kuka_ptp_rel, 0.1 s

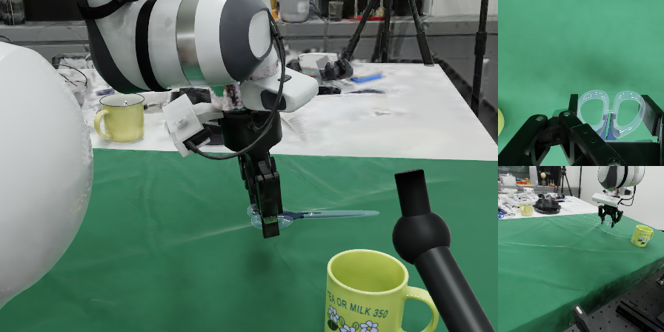R joints -1 22 -16 -132 -3 157 60, 515 -183 67, 3 -13 -99, 96 28 -1, 63. Camera -217 -205 464, 92 5 -40, 6 -100 0

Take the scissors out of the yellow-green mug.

PTP_REL {A1 0.60, A2 1.01, A3 -0.42, A4 0.23, A5 -0.20, A6 0.73, A7 0.76}
GRIP(23.4)
